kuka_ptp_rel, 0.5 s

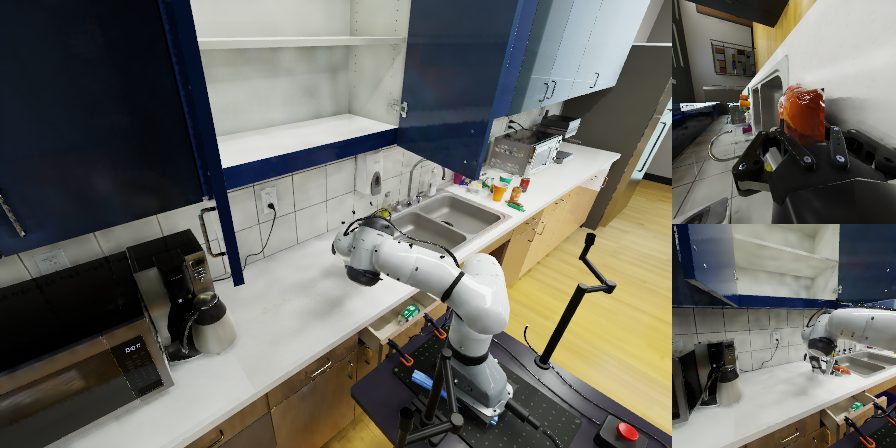R joints 32 79 -52 -93 -14 137 23, 583 -318 40, -19 -88 -43, 0 44 -90, 63. Camera -247 695 994, 67 -54 -52, -63 -78 0

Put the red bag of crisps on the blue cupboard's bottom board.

PTP_REL {A1 -0.61, A2 0.10, A3 0.04, A4 -0.08, A5 -0.15, A6 0.75, A7 -0.21}
GRIP(62.9)
